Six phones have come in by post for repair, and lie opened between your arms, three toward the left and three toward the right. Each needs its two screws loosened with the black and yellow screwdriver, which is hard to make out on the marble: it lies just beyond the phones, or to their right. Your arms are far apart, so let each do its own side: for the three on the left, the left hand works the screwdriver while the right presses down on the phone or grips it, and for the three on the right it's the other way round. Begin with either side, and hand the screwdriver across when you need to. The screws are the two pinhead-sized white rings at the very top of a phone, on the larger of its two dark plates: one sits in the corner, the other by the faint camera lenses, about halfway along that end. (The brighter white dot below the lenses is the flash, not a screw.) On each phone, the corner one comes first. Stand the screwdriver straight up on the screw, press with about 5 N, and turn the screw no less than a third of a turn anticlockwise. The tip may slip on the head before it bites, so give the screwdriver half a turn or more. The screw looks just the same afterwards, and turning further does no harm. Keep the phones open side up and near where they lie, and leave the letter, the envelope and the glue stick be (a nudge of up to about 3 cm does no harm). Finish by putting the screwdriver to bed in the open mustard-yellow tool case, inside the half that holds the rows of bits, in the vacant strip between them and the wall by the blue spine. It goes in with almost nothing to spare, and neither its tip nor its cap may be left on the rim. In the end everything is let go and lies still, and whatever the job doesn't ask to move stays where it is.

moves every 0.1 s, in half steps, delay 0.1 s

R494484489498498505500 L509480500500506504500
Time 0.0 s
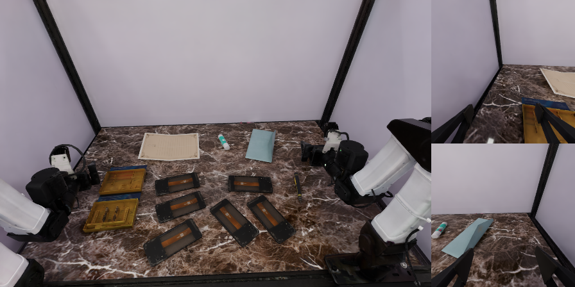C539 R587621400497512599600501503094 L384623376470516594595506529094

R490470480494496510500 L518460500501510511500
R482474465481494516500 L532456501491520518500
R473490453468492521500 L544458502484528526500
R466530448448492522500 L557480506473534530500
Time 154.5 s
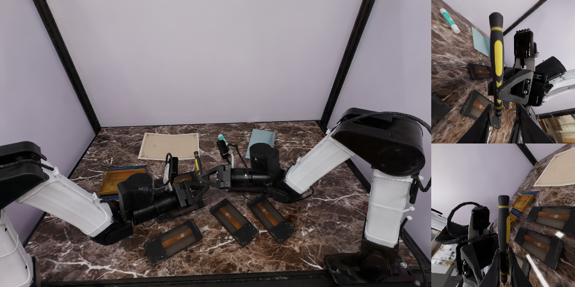C539 R485618355402513515519579558011 L490619349584517551541418459035

R501484502 L502516483507512510500
R501484502 L502514487507512510500
R501484502 L502514495507512510500
R501484502 L503514496507512510500
R501484502 L505512497507512510493
R501484502 L505512502507512510493
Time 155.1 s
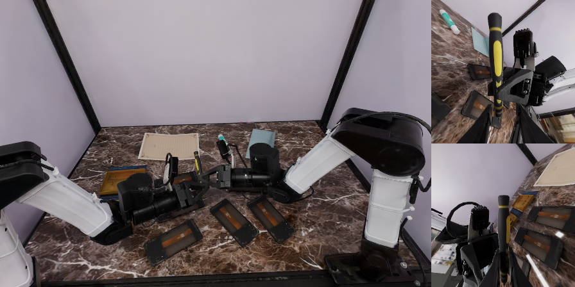C539 R485618355402513514519579558011 L490619349585516551541419458034

R501484502 L505514502506510511495
R500484500 L503514501506510511500
R499484498 L504514500506510511500
R499484498 L504516498506508511500
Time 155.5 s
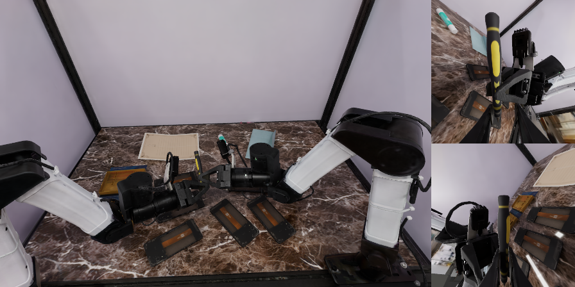C539 R485618356402513515520579558011 L490619349585516550540419457032

R499484498 L504516498506508511507
R499484498 L504514498505508509500
R499484498 L504514498505508509500
R499484498 L504514498506508511500
R499484498 L504514498506508511500
R499484498 L504514498505508509500
R499484498 L504514498505508509500
R499484498 L504514498506508511500
R499484498 L504514498506508511500
R499484498 L500484496505504502527
R499484498 L498454492506500495527
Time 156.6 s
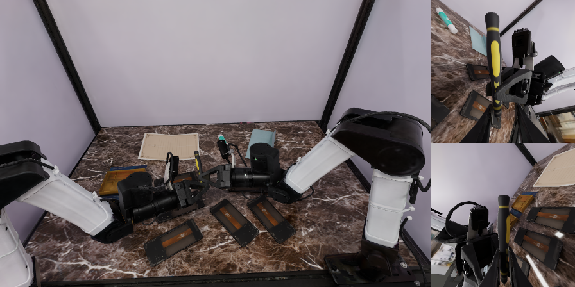C539 R485618356402513515520579558011 L490619350585517550541419458035

R499486498 L499440489508500489519
R500490496 L493426474511504486500
L483428464511506487500
R502516499494500492490 L467438454512508489500
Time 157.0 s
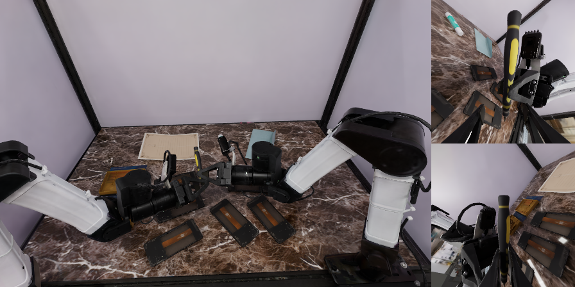C539 R484613355401507514514578561011 L489618350583519552543418461058

R505526509493504490490 L452446451512506489500
R513532525489508492490 L456474464510508493500
R517532536488512495490 L471498475509512495500
R515526533487508500490 L481494485511518490500
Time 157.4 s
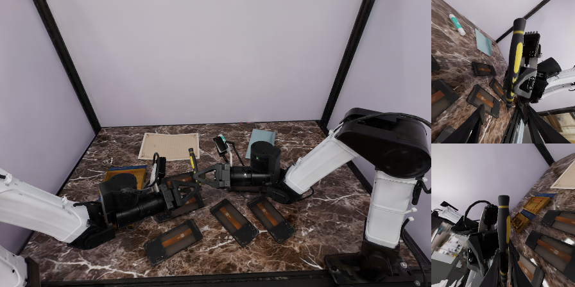C539 R483611350400504507508578563011 L483616345583519552543418462058

R514520531487504505490 L479484486514524484500
R513522529486500507490 L480466483520528478500
R512524528486500507490 L486446478526532473500
R510522528486500507490 L500440478528532472484
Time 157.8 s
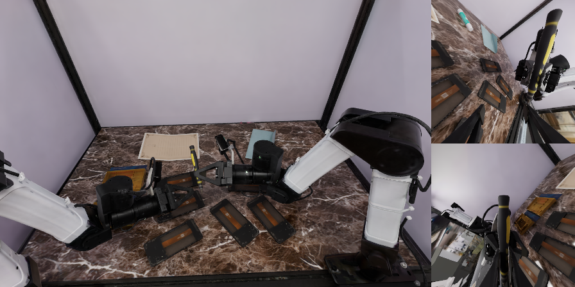C539 R483609351400498503501579561011 L478622346584522549543417464058

R509516527488502506490 L507438478529530474484
R508518528490504503490 L517442480527526479490
R507522530490508498490 L523440484527522482500
R508528532491510496490 L525438487527518482500
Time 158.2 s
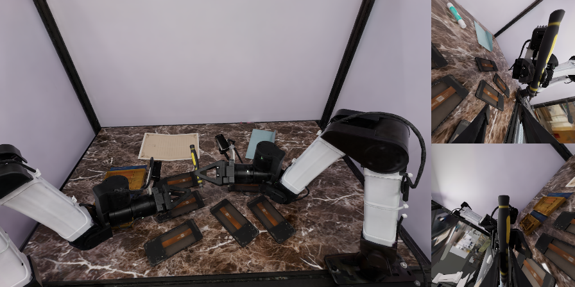C539 R484607350400492498492580559011 L478622346588517543536416460043

R507534535491512491490 L528438492527516482500
R508538537491514491490 L529438491527514482500
R506540537490514489490 L529438491525514483500
R506536533491512491490 L529436491525514483500
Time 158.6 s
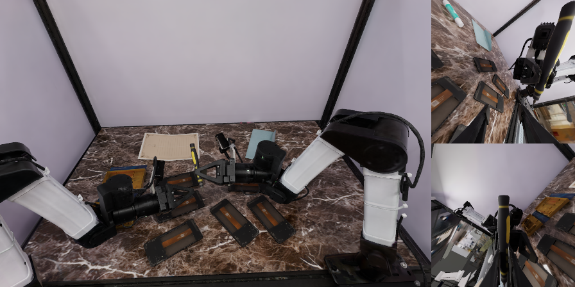C539 R484607350400491498491581559011 L480622347589516543535416459043

R503526523492510493490 L526436489526514484500
R500516513495508496490 L520442487524512485500
R499508507496504497490 L515444485522512486500
R499506503 L514448484522512486500
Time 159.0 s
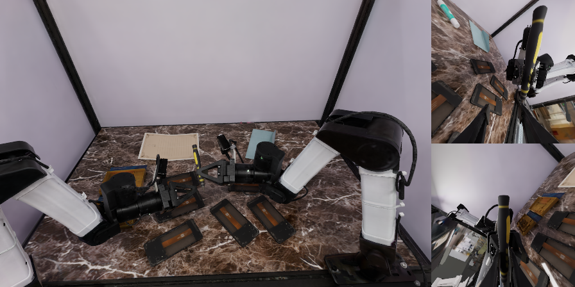C539 R484610354400494502496582557011 L482621348589515542534416458043

R500506500 L512448485522512486500
L512448485522512486500
L511448486522512486500
L510454488519510488500
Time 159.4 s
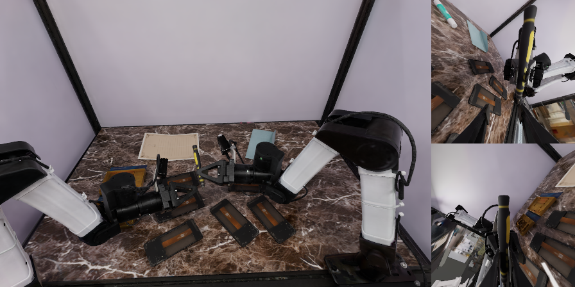C539 R484611354400495503497583556011 L482620348590514541533416457043

L507462492515506490500
L504472495510504493500
L501482497506500495500
L498488501
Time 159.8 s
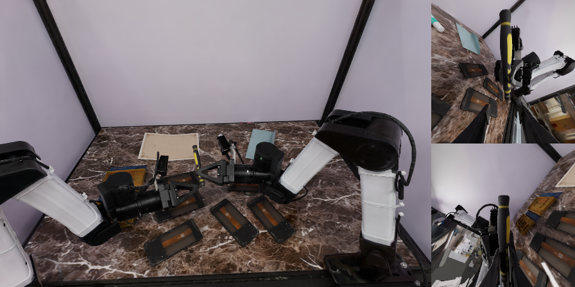C539 R484611354400495503497583556011 L484616346592507538527418449043

L496494502
hold
hold
L497502504
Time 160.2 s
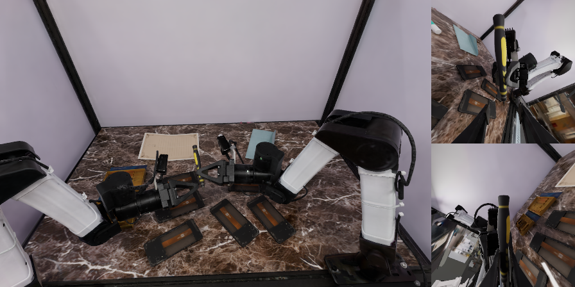C539 R484611354400495503497583556011 L484614346592505538526419448043

L497504504
L497506504
L498506501
L498506501
L498506501
L498504501
L509504504
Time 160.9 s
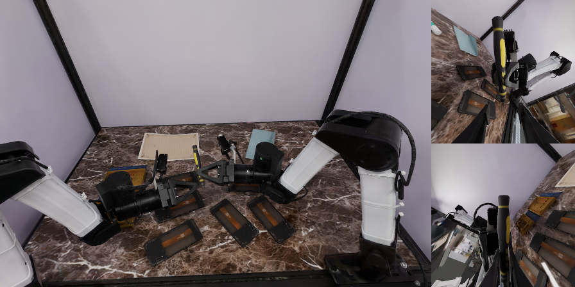C539 R484611354400495503497583556011 L484614346592504538526419448043

L518504509496500500500
L526504511
L526506511
L523516510492500502500
L519526510489500506500
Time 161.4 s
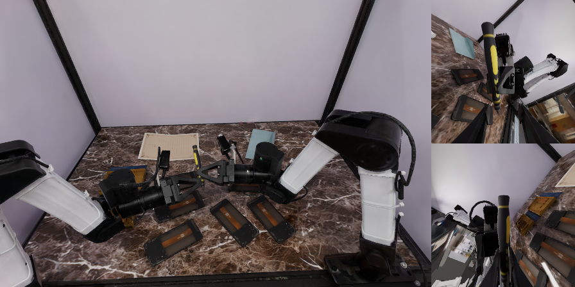C539 R484611354400495503497583556011 L486611347592501538524419446043

L522526511489500506500
L523522513491500505500
L519524510491500505500
L515526508491500505500
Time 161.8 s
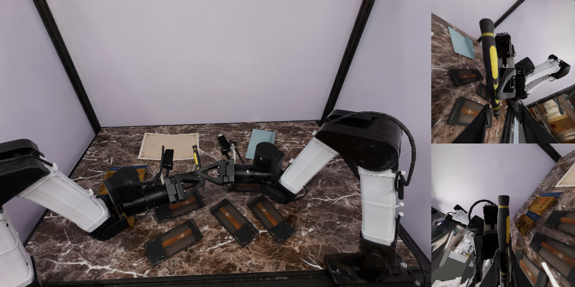C539 R484611354400495503497583556011 L489611348592502538523418447043

L510526506491500505488
L509524504493500504488
L509522504493500504492
L508520503493500504500
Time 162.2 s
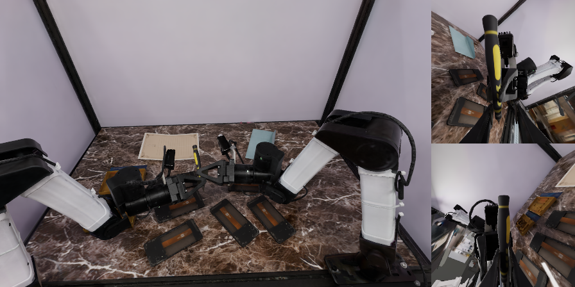C539 R484611354400495503497583556011 L489612349592503539524418448032

L506516503
L503512501
L501506502498500501469
L500504500500500500469
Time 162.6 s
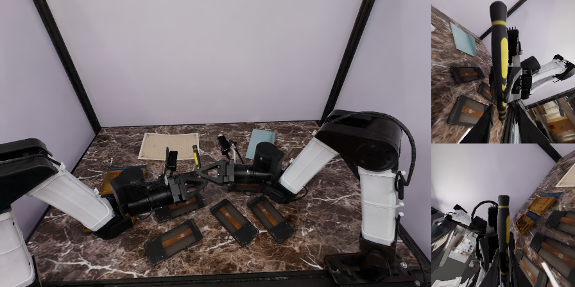C539 R484611354400495503497583556011 L490614349592505538525417450024

L500500500500500500484
L500498500502500499490
L500498500502500499490
L500498500502500499490
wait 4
R500500500502500499522
R500500500502500499522
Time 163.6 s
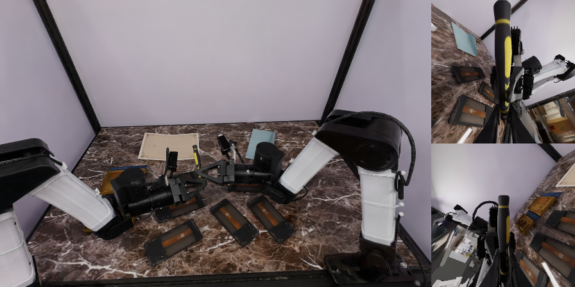C539 R484611354400494502497583555012 L490615349592505539525417451012

R499500498502500499519
hold
L499496498
L499496498
R514474506504500503500 L501500493
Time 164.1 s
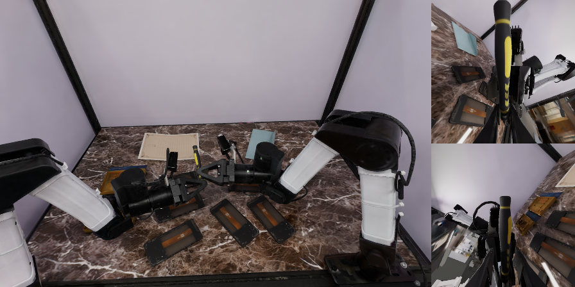C539 R484611354400494502497583556032 L490615349592505539525417451012

R527446513506500508500 L504504487
R526446511506500508500 L502506487
R537448515506502503500 L502516483502502504490
R545468513500500496500 L500524482504502507490
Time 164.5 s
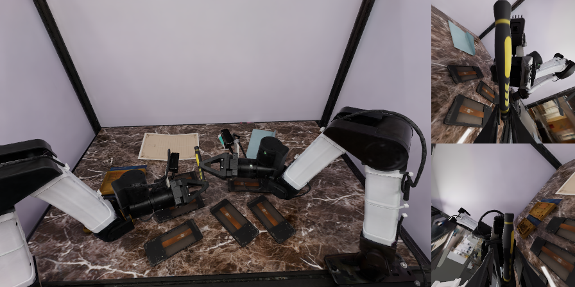C539 R487605356400491504495581558032 L492614347593503538524417449012

R551480512497502486500 L501536481508504516490
R553482511496504479500 L501542479511506521490
R542494494492502468524 L501522484522510525490
R536510483490502458524 L501506488529514525490
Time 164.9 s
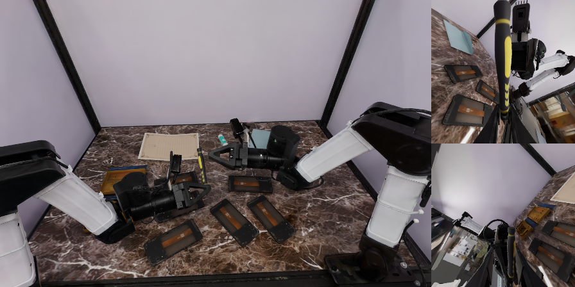C539 R494599360400494507499580560036 L493616345593505536525420445012

R535526480487502448516 L504514491532518531490
R533532481485504445500 L507514492533524533490
R531534486485504440500 L509528495532526535490
R530534489486504438500 L505546497529528539490
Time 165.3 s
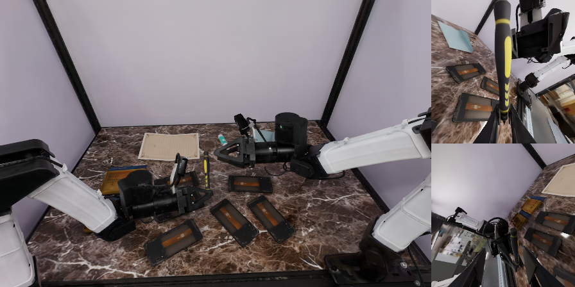C539 R499597356401513507515580558056 L495619344594513530531432433012

R532544488484500434500 L504544498528530537490
R535554484483498432500 L503538496528532533490
R541556479482494431500 L502536495527534531490
R543552475482492431500 L501536493526534529490
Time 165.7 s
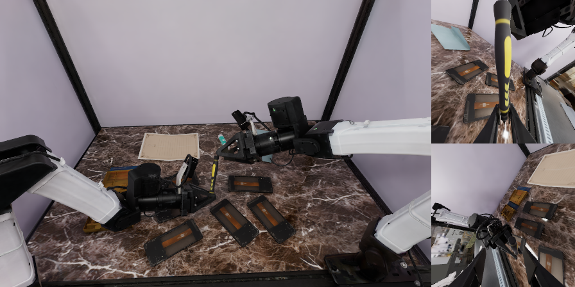C539 R502598356408538507536576555056 L497623344595524521531448420012

R543544471483486432500 L503538492525536527490
R546540467483484432500 L502540490525536526490
R549536461484480434500 L500542491521538523490
R553528459482478435500 L497544490520538521490
